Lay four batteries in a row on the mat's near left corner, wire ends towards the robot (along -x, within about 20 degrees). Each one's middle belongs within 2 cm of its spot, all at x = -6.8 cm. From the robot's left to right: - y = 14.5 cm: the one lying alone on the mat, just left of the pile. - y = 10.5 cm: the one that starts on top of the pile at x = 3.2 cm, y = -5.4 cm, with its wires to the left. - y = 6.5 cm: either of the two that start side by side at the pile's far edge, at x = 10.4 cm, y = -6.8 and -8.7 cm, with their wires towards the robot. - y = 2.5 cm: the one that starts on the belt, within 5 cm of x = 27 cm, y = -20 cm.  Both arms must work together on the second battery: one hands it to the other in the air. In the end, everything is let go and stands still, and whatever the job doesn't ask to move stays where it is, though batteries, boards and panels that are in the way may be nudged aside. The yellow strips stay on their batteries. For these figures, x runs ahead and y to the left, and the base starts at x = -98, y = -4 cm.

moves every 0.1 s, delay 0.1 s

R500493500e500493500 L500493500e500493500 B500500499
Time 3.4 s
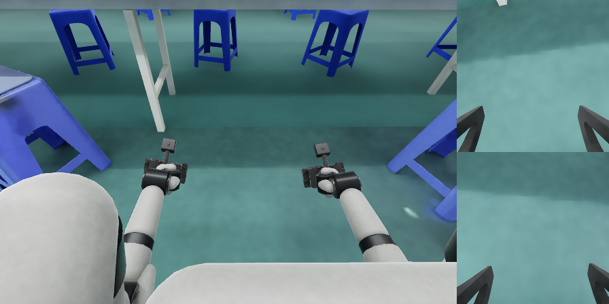C546 R583658382511569572598480504089e574600267 L447654385488566574598521498089e455600268

R503486499e501486500 L500486500e500486500
R503480499e502480499 L500480500e500480500
R502478499e501478500 L500478500e500478500
R502478499e501477500 L501478500e500478500
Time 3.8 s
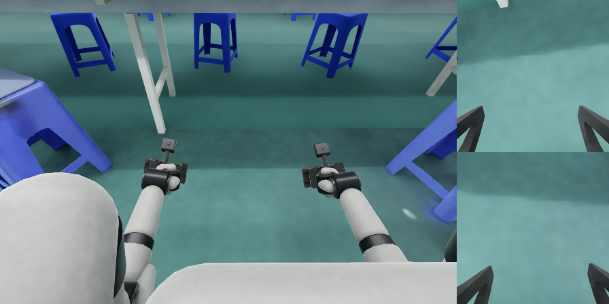C546 R583658382511569572598480504089e574600267 L447654385488566574598521498089e455600268

R501478499e501477500 L501477500e500478500
R502478499e501477500 L500478499e500478500
R502478499e501477500 L500477500e500478500
R502478499e501477500 L499478499e500478500
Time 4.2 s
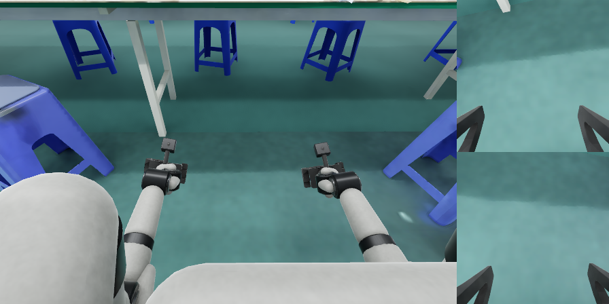C546 R583658382511569572598480504089e574600267 L447654385488566574598521498089e455600268

R501478500e501477500 L500478500e500478500
R501478499e501478500 L500478499e500478500
R502478499e501478500 L500478500e500478500
R502478499e501477500 L500478500e500478500
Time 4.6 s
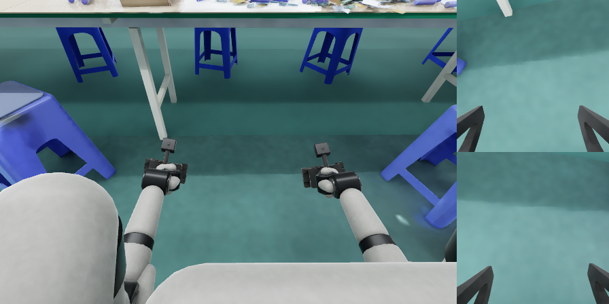C546 R583658382511569572598480504089e574600267 L447654385488566574598521498089e455600268

R502478500e501477500 L500478499e500478500
R502478499e501477500 L500477500e500478500
R502478499e501478499 L500478500e500478500
R502478499e501478500 L500478499e500478500
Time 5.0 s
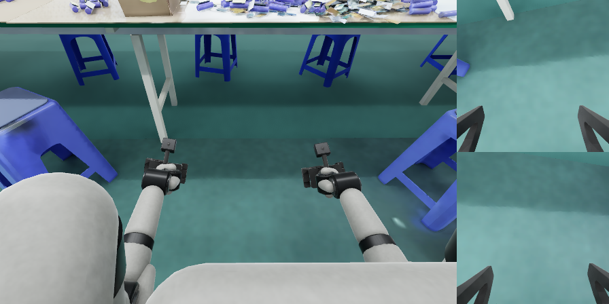C546 R583658382511569572598480504089e574600267 L447654385488566574598521498089e455600268

R501478499e501477500 L500477500e500478500
R501478499e501477500 L500478500e500477500
R502478499e501477500 L500478500e500478500
R502478500e501477500 L500477500e500478500
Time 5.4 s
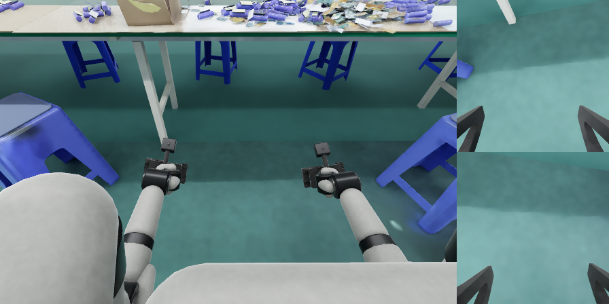C546 R583658382511569572598480504089e574600267 L447654385488566574598521498089e455600268

R502478500e501477500 L500478499e500478500
R501478499e501477500 L500478500e500478500
R502479498e501478499 L500478499e500478500
R502479499e501478499 L500478500e500478500
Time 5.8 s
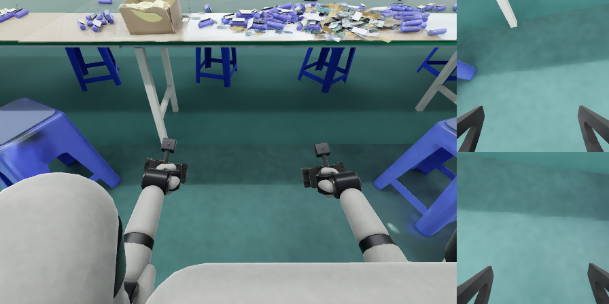C546 R583658382511569572598480504089e574600267 L447654385488566574598521498089e455600268

R502478499e501477500 L500478499e500478500
R501478499e501477500 L499478500e500477500
R501478499e501477500 L500478499e500477500
R502478499e501478500 L500478499e500478500
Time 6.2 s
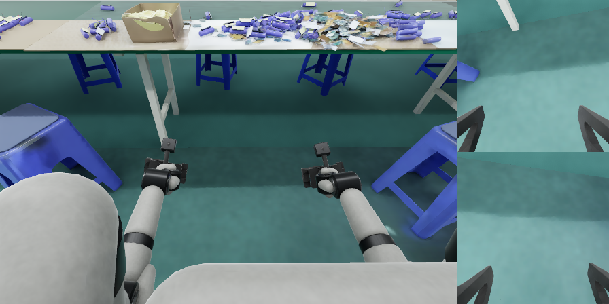C546 R583658382511569572598480504089e574600267 L447654385488566574598521498089e455600268

R502478499e501478500 L500478499e500478500
R501478499e501478500 L500478499e500478500
R502478499e501477500 L499478499e500478500
R502478499e501477500 L500478500e500478500
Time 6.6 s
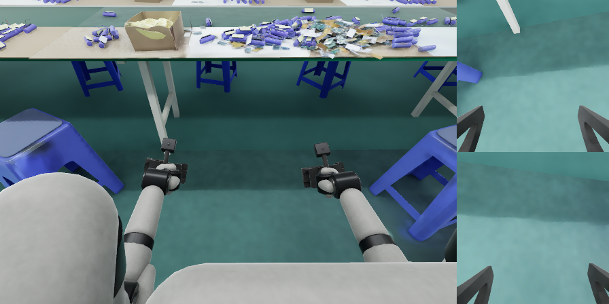C546 R583658382511569572598480504089e574600267 L447654385488566574598521498089e455600268

R502478500e501477500 L500479499e500478500
R502478500e501478500 L500478499e500478500
R501478499e501478500 L499478499e500478500
R501479498e501478499 L499478499e500478500
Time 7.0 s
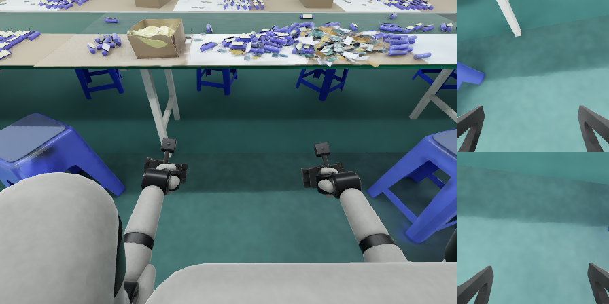C546 R583658382511569572598480504089e574600267 L447654385488566574598521498089e455600268

R502478499e501477499 L500478499e500478500
R502478499e501477500 L500478499e500478500
R502478499e501477500 L500478499e500478500
R502478499e501477500 L500479499e500478500
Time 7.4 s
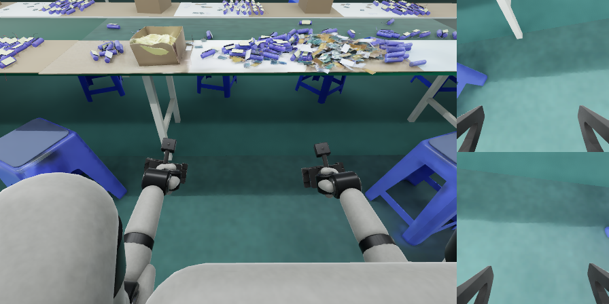C546 R583658382511569572598480504089e574600267 L447654385488566574598521498089e455600268

R502478499e501477500 L500479499e500478500
R502478500e501478500 L500479499e500478500
R501478500e501478500 L500478499e500478500
R501478499e500478500 L500478499e500478500
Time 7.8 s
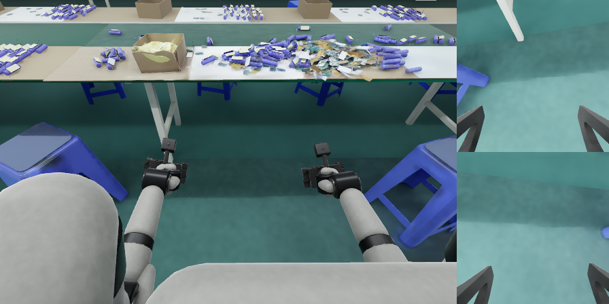C546 R583658382511569572598480504089e574600267 L447654385488566574598521498089e455600268

R501478499e500477499 L500478499e500478500
R501478500e501477500 L500478499e500478500
R501478500e501477500 L500478499e500478500
R501478499e501478500 L500478500e500478500
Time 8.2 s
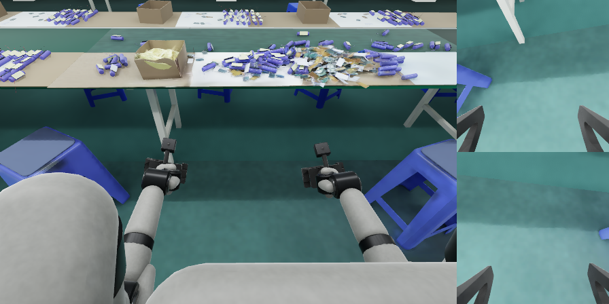C546 R583658382511569572598480504089e574600267 L447654385488566574598521498089e455600268

R501479498e500478499 L499478500e500478500
R502478499e500477500 L499478500e500478500
R501477500e501477500 L500478500e500478500
R501477500e501477500 L500478500e500478500
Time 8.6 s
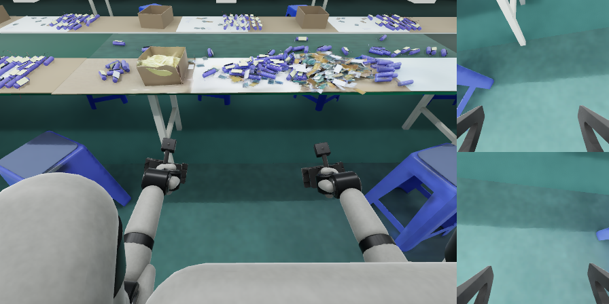C546 R583658382511569572598480504089e574600267 L447654385488566574598521498089e455600268

R501478500e500477500 L500478500e500478500
R501478500e500477500 L500478499e500478500
R501478500e501477500 L500478499e500478500
R501478499e501477500 L500478500e500478500
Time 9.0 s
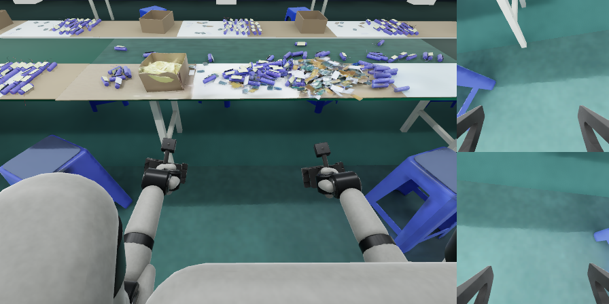C546 R583658382511569572598480504089e574600267 L447654385488566574598521498089e455600268

R501484499e500484499 L500484500e500484500
R501491499e500491500 L500491500e500491500
R501496500e500496500 L500496500e500496500
R501498500e500497500 L499498500e500498500
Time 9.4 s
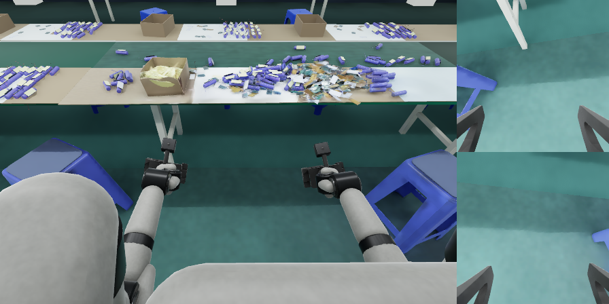C546 R583658382511569572598480504089e575600267 L447654385488566574598521498089e454600268

Re500498500 L499498500e500498500
Re501498500 Le500498500
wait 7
R499493497498495500500 L505491493497507501500
R496487495496491500500 L511484487494515502500
R494477492494484500500 L519474479490525502500
R491473489492478499500 L522472470487531503500
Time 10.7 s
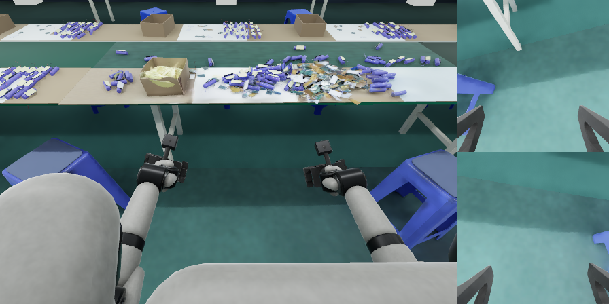C546 R582654380505572569597480513089e580598266 L450648382497570572596522483089e447597266

R494467488492475498500 L522466468487534505500
R495464489492475498500 L520465470487534506500
R494464488491475498500 L520463472487534505500
R494465488491474498500 L518463472488534505500
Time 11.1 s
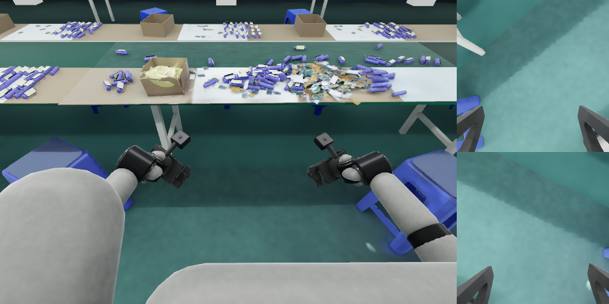C546 R578643375484580558586483547089e596588265 L461636369524582552576518437089e427583264

R495465489491474498500 L517465473490535505500
R496465491492475497500 L518466475491535505500
R494465493494475496500 L516469477493535506500
R494466495495474496500 L515469479496535506500
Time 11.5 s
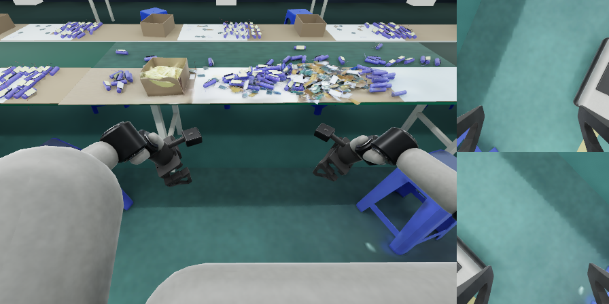C546 R575631370468587538564490576089e608572268 L470624357537590523536509407089e415562269

R497469497496474494500 L514473479497535506500
R499471499497475493500 L514477479498536505500
R501475501498476492500 L513481480499536505500
R500476502498476492500 L511484481500536505500
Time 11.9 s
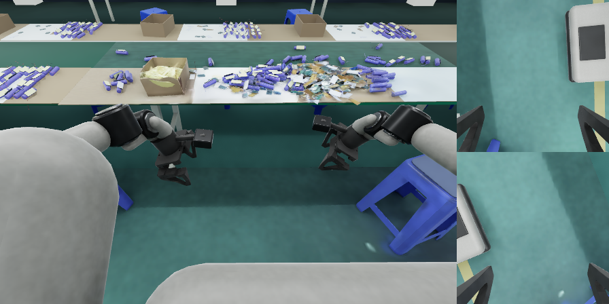C546 R571621368464591520531491595089e613559273 L477614348537593500486506401089e412551272

R500478503499476491500 L509489483502535505500
R499479505500476490500 L508491484503535504500
R499482507501476490500 L510491483503536503500e505492510
R496484509502475490500 L509491484503536503500e506491513
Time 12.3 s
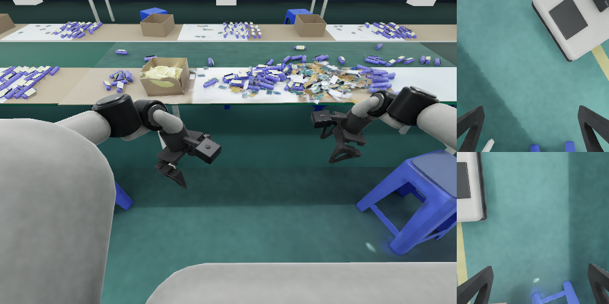C546 R572613368472596508496491600089e612552277 L481609340528595486439506421089e413548274

R497485510503475490500 L508490487504536503500
R496486511504475490500 L509489488505536503500
R497486511504475489500 L511492485504536503500e511492518
R497487510504475489500e490484516 L511492485504537503500e513487520
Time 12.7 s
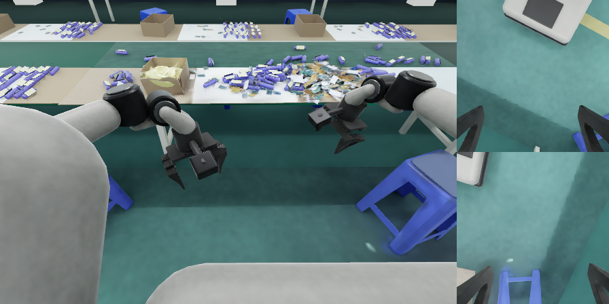C546 R572608372485599504461490591089e609549283 L485606333516596479408507462089e416547279

R497486511504475490500e489481516 L508488489505537504500
R499483513504476490500 L509487491506536503500
R498482514505477490500 L511490486504536503500
R496486511504477490500 L511491485503536503500e519472522
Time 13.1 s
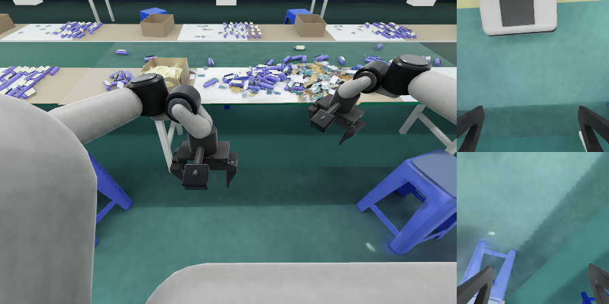C546 R572604375497600506431494572089e605544288 L489603326501598480401504513089e421543286

R497490508503482492500e489483512 L509489493504529503500
R498491507502487494500e491481510 L508488497504522501500
R498491507502493497500 L504495498502512501500
R498493506 L499499500501504501500
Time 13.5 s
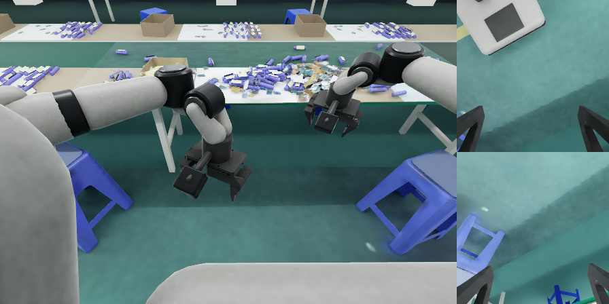C546 R571601377507599509416501554089e602540292 L493599322493598484412501548089e427537292

R498498502 L498500503
L498500502
L498500502
R499499501 L498500502
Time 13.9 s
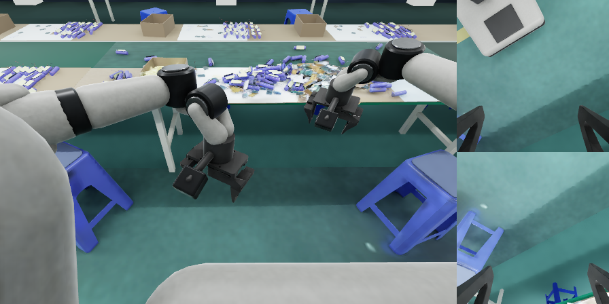C546 R571601378507599509416501554089e602539292 L493599322492599485413501549089e427536292

R499498501 L498500502
R499499500 L498500501
hold
R499498500 Le501494501
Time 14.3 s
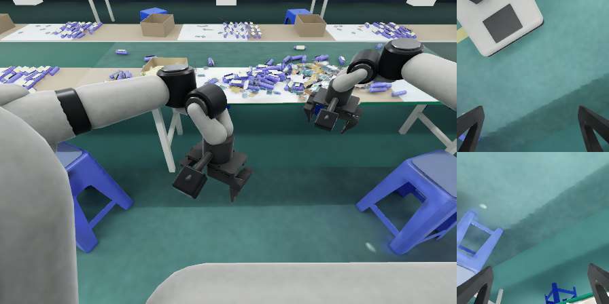C546 R571601378507599510415500553089e602539293 L493600322492599485413500549089e427536292

R500498500 Le501495501
L501498500
L501498500
hold
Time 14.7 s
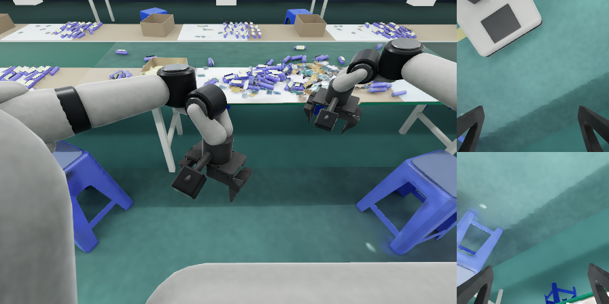C546 R571601378507599510415500553089e602539293 L492600322491599485413499549089e428535293

B505500500
B510500500
B515501500
B518501500
B519501500
B520501501
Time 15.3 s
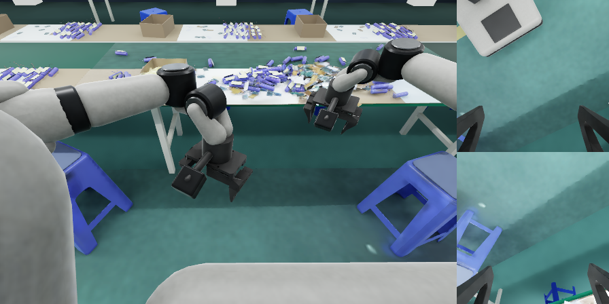C546 R571601378507599510415500553089e602539293 L492600322491599485413499549089e428535292

B520502501
B520502500
B519502500
B519502500
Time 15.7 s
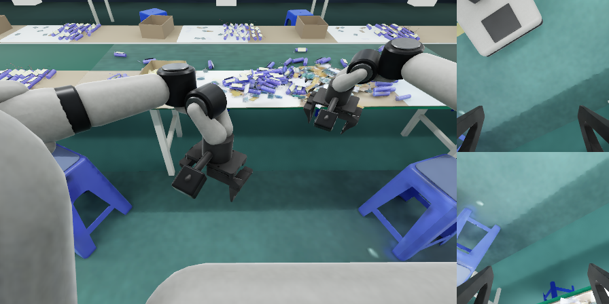C546 R571601378507599510415500553089e602539293 L492600322491599485413500549089e428535292

B519502500
B519502501
B520502501
B520502500
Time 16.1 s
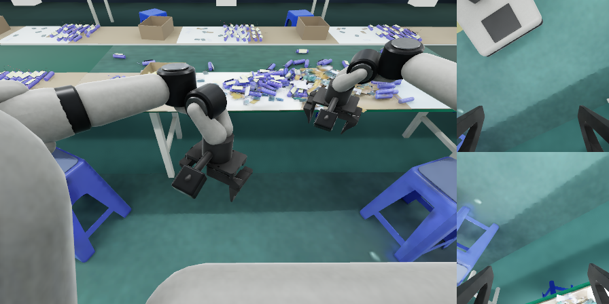C546 R571601378507599510415500553089e602539293 L492600322491599485413500549089e428535293

B520502500
B520501500
B519501501
B519501501
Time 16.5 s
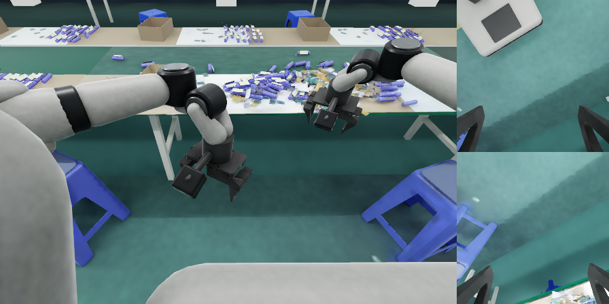C546 R571601378507599510415500553089e602539293 L492600322491599485413500549089e428535292

B519502500
B519502500
B519502501
B519502501
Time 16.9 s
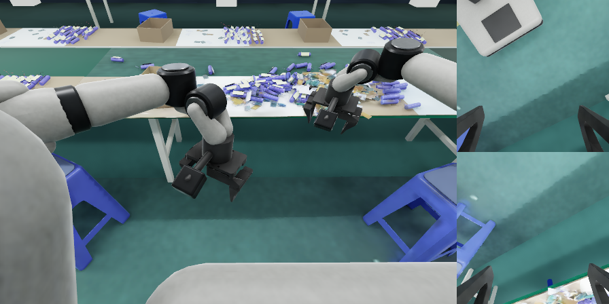C546 R571601378507599510415500553089e602539293 L492600322491599485413500549089e428535292

B519502501
B520502500
B520502500
B520502501
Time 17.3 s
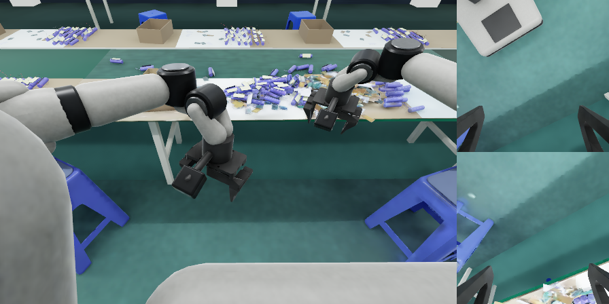C546 R571601378507599510415500553089e602539293 L492600322491599485413500549089e428535292

B520502501
B519502501
B519502500
B519501500
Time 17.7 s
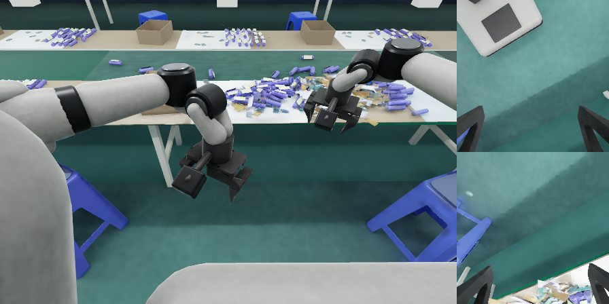C546 R571601378507599510415500553089e602539293 L492600322491599485413500549089e428535293

B519501501
B519501501
B520502500
B520502500
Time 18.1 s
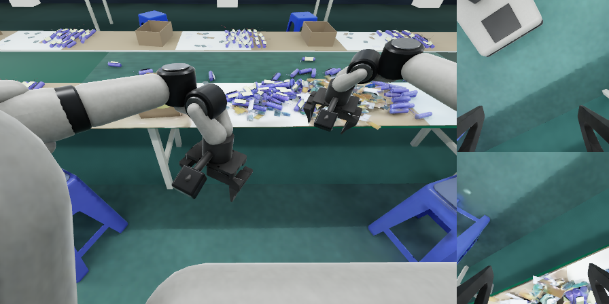C546 R571601378507599510415500553089e602539293 L492600322491599485413500549089e428535293

B520502501
B520502501
B519502501
B519502501
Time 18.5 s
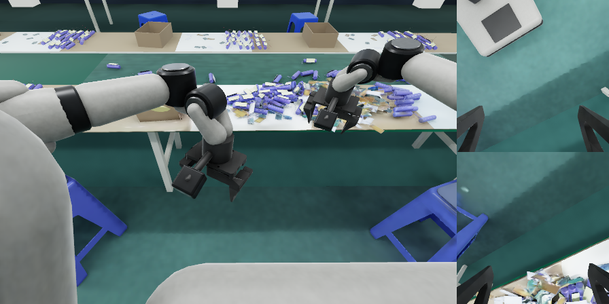C546 R571601378507599510415500553089e602539293 L492600322491599485413500549089e428535292

B519502501
B519502500
B519502500
B519502501
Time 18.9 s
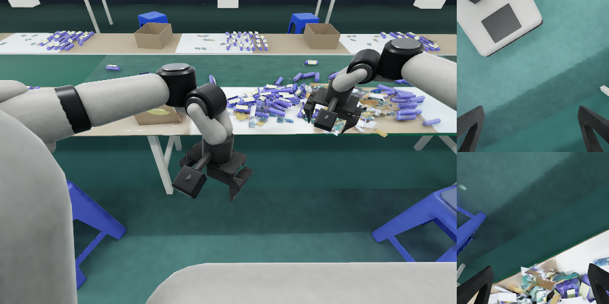C546 R571601378507599510415500553089e602539293 L492600322491599485413500549089e428535293

B520502501
B520502500
B520501500
B520501501
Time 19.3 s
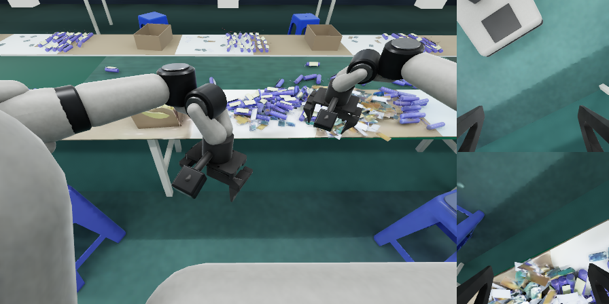C546 R571601378507599510415500553089e602539293 L492600322491599485413500549089e428535292

B519501501
B519502501
B519502501
B519502500
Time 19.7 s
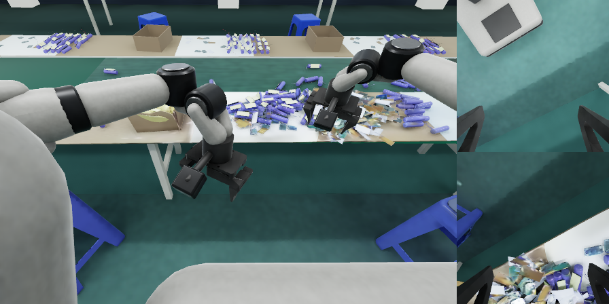C546 R571601378507599510415500553089e602539293 L492600322491599485413500549089e428535293

B520502500
B520502501
B520502501
B520502501
